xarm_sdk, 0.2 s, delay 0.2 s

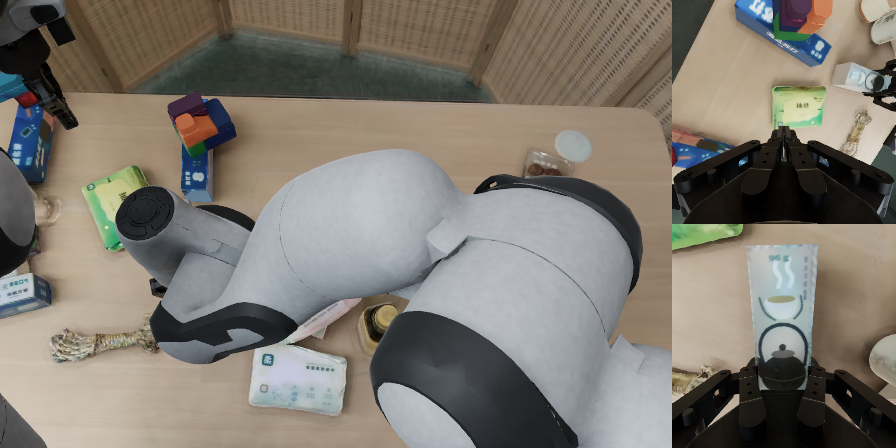R 332 223 38, 0 0 -100, 35 -94 0, 46. L 564 449 189, -25 -16 -96, -80 -52 29, 1. Camera 112 12 895, 38 -1 -92, 5 -100 3
right.set_servo_cartesian([331.9, 223.0, 37.8, -179.8, 0.0, 20.5])
right.set_gripper_position(464)
left.set_servo_cartesian([564.5, 449.0, 188.9, 162.9, 0.0, -56.8])
left.set_gripper_position(13)

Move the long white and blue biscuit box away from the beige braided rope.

right.set_servo_cartesian([330.1, 221.8, 38.7, -179.9, 0.2, 20.7])
right.set_gripper_position(456)
left.set_gripper_position(4)
